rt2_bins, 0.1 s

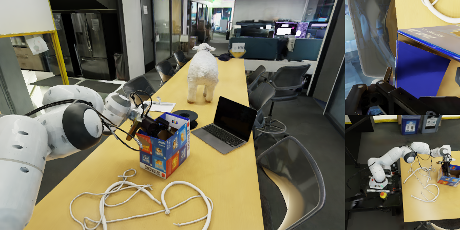R 747 -16 180, -1 -86 -52, 8 51 -85, 88. Camera -7 -272 706, 85 27 -44, 30 -95 -1

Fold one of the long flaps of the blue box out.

0 128 128 128 128 128 128 0
